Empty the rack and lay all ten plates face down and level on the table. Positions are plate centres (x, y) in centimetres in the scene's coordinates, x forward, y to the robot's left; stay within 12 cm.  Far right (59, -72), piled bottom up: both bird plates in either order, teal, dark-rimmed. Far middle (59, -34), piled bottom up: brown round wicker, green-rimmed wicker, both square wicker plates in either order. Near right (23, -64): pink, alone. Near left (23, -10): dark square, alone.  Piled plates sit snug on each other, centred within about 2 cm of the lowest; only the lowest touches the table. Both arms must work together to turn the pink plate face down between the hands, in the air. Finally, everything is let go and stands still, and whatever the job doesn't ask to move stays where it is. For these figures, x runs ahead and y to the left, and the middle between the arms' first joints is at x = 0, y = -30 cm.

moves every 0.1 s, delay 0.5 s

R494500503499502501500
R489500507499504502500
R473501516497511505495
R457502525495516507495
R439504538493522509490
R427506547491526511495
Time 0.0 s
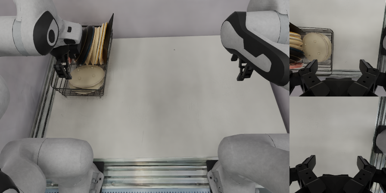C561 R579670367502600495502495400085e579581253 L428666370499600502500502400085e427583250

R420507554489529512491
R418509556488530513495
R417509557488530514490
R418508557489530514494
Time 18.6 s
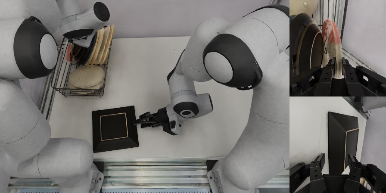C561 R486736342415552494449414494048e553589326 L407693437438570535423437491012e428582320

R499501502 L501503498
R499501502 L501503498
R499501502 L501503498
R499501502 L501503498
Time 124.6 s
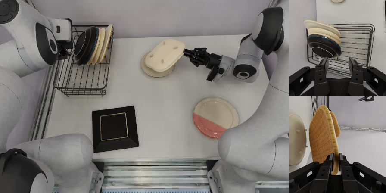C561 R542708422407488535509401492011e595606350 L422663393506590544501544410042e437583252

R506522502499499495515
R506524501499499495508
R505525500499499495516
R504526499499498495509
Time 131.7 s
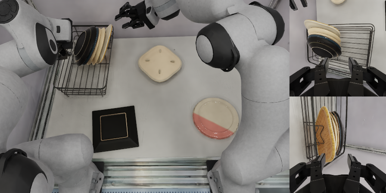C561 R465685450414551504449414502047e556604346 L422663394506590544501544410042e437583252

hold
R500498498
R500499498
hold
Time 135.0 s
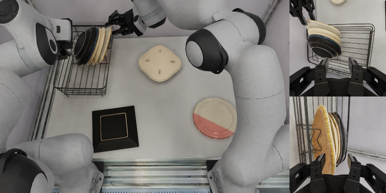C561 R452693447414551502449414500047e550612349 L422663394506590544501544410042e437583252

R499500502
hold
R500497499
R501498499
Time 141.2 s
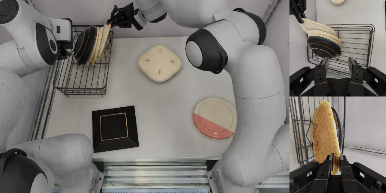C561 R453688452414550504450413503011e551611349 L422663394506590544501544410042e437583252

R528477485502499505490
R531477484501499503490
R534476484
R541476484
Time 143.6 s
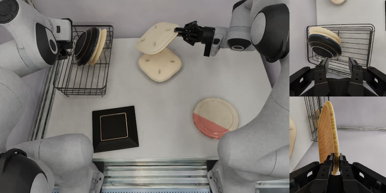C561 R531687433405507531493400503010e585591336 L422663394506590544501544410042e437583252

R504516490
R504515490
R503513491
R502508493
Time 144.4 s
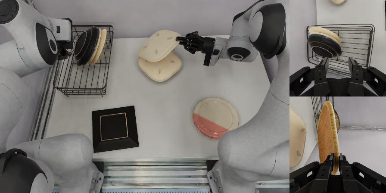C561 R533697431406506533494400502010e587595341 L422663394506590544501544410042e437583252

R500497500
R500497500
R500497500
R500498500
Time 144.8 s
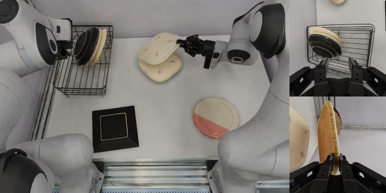C561 R533699429406506533494400502010e587595341 L422663394506590544501544410042e437583252

hold
hold
hold
hold
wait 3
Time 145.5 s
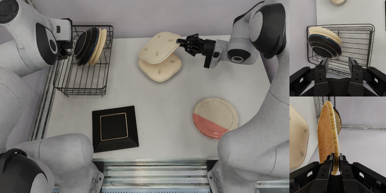C561 R534698430406507534494400502010e587595341 L422663394506590544501544410042e437583252

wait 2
R499504500
R499508501499499499490
R498515501500498499490
R497522502500497499490
R497525502500496499490
R497527503501495499490
R497526504502496499490
R498523505502496499490
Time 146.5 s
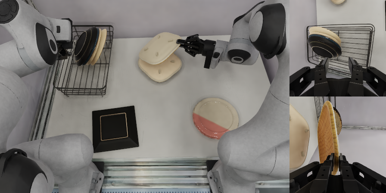C561 R534699429406507534493400502010e587595341 L422663394506590544501544410042e437583252

R498520505502496499490
R498517504502496499490
R498514504502496499490
R498512504502496499490
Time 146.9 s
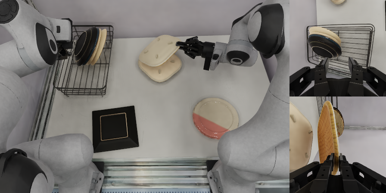C561 R533702429406508533493400504010e587596342 L422663394506590544501544410042e437583252

R500513503503497500514
R501515502503497500500
R503517501502497500509
R504519501502497500500
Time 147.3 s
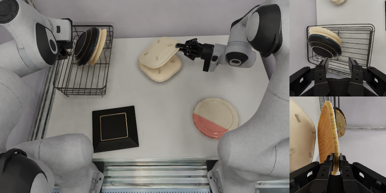C561 R533706429406509533492400504010e587598344 L422663394506590544501544410042e437583252

R506521501502497500500
R507522501503497501500
R507524500503497501508
R507525500503497501508
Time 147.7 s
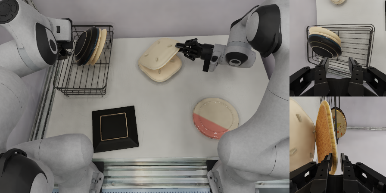C561 R533706429406509533492400503021e587599345 L422663394506590544501544410042e437583252

R507525500502496501512
R507525500502496502505
R506525500503496502509
R506526500503497502500
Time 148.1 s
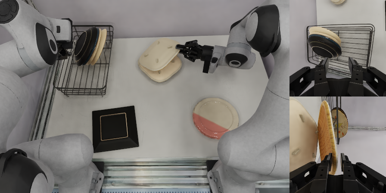C561 R534709429406509533492400503019e587600346 L422663394506590544501544410042e437583252

R505526499503497502508
R505526499503497502500
R504525500503497502508
R504524500503497502505
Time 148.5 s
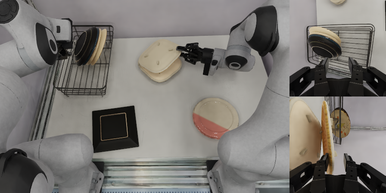C561 R535713428406509533492400504032e588603348 L422663394506590544501544410042e437583252

R503523501503497502508
R503522501503497502500
R503522501503497501500
R503522500502497501500
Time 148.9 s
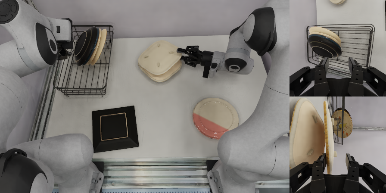C561 R535718428406508533493400503040e589606351 L422663394506590544501544410042e437583252

R503521500501497499500
R502520500500497496500
R505518499500497495500
R508518498500497493500
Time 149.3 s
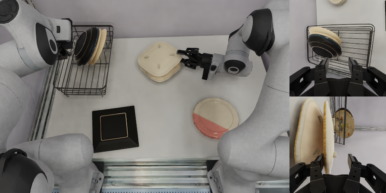C561 R535721428406508533493400503048e590609353 L422663394506590544501544410042e437583252

R513517496499496492500
R517516494498496490500
R519515493498496489500
R520513492497497489500
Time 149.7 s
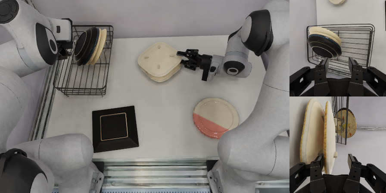C561 R535723428406508533492400503048e590610354 L422663394506590544501544410042e437583252

R517511491497497490500
R515510489496497491500
R510510489497497493500
R505510490497497495500
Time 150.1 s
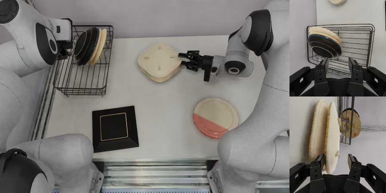C561 R538727427406515532486401504048e590610353 L422663394506590544501544410042e437583252

R502510491498497497500
R501511491498497497500
R502511492498497497500
R502510492498497497500
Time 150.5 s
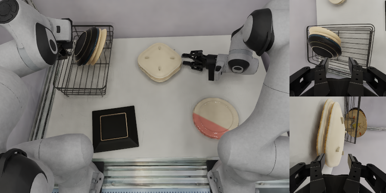C561 R543728427408522532479402506048e590608352 L422663394506590544501544410042e437583252

R502509494498497498500
R501506497
R500504499
R500503501
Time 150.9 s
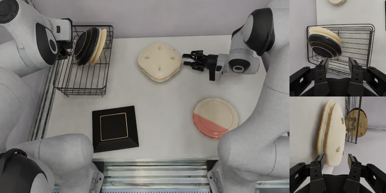C561 R544728426408523532477403506048e589607351 L422663394506590544501544410042e437583252

R500503501
R500502502
R500502502
R500502502
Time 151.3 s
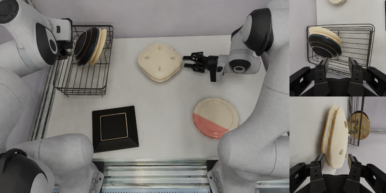C561 R544729424408526529475403507048e589607351 L422663394506590544501544410042e437583252

R500502502
R500502502
R500501502
R500500502
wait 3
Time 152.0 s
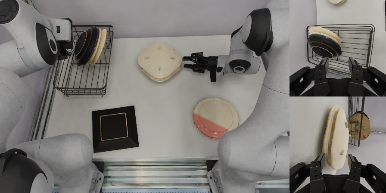C561 R544730424408526529475403508048e589607352 L422663394506590544501544410042e437583252

hold
hold
R501493499
R502486499
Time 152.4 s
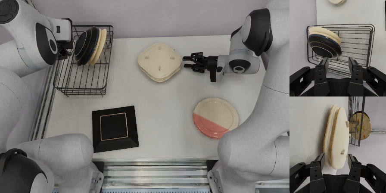C561 R544730425408526529475403508048e589607352 L422663394506590544501544410042e437583252

R501468499
R500450499
R478439504501497501500
R456436506501495501500
R432442508500493501500
R418451509500492500500
R414461513500492499500
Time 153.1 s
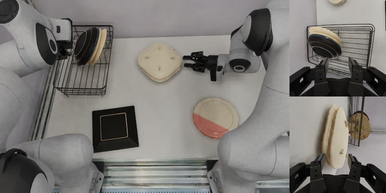C561 R544728425408526528475403508048e588606351 L422663394506590544501544410042e437583252

R416465519500493500500
R418470524500494501500
R420473527500495502500
R419479529500495502500
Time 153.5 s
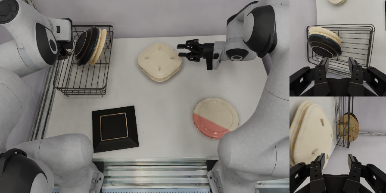C561 R532711429406524523477403506048e584599346 L422663394506590544501544410042e437583252

R417486531500494502500
R418492531500494503500
R419496531500494502500
R431502526500495502500
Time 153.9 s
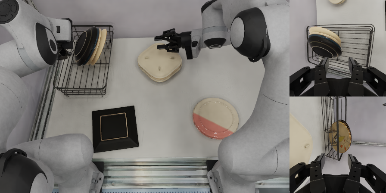C561 R502699434404524511476403503048e574598345 L422663394506590544501544410042e437583252

R441504522500496501500
R459506517
R473505513
R486503510
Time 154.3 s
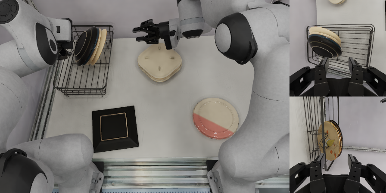C561 R477693440403522503478403502048e566604349 L422663394506590544501544410042e437583252

R495500507
R498498506
R499497505
R499497504
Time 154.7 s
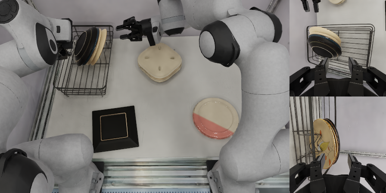C561 R462695443402522499478402501048e560612353 L422663394506590544501544410042e437583252

R500497503
R499498502
R500498501
hold
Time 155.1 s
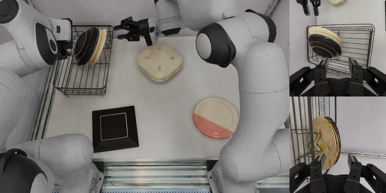C561 R460696444402521499478402501048e559614354 L422663394506590544501544410042e437583252

hold
hold
hold
hold
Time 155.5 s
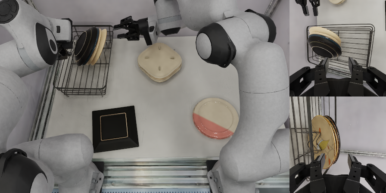C561 R460695445402522500478402501048e559614354 L422663394506590544501544410042e437583252

hold
hold
hold
hold
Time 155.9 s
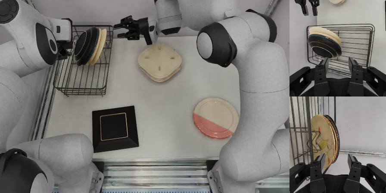C561 R460695446402522500478402501048e559614354 L422663394506590544501544410042e437583252

hold
R495502498500501500500
R489503497
R481505495500502500500
R474506494501503500500
R471507496501503500500
R469506498501504501500
R471505502502503501500
R473504506502503502500
R477503508502503502500
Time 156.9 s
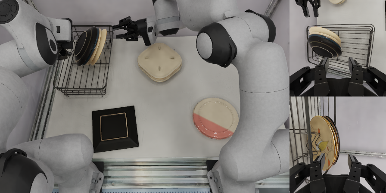C561 R458696444402522500478402502048e558615354 L422663394506590544501544410042e437583252

R480503509502503502500
R484502509502503502500
R486501508502502502500
R489500508501502502500
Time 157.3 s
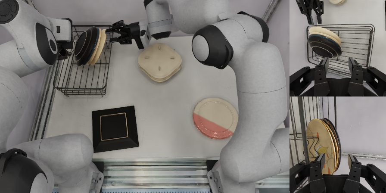C561 R449698441403523501477403503048e555616354 L422663394506590544501544410042e437583252

R492500507501502501500
R494499506501503501500
R494499505
R495499505
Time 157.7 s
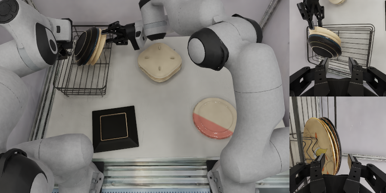C561 R445699442403523501477403502048e553619355 L422663394506590544501544410042e437583252

R494498504
R495499504
R497500503
R499501502
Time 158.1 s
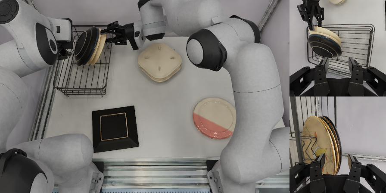C561 R444699442403522501478403502048e552620355 L422663394506590544501544410042e437583252

R501502502
R502501501
R502501501
hold
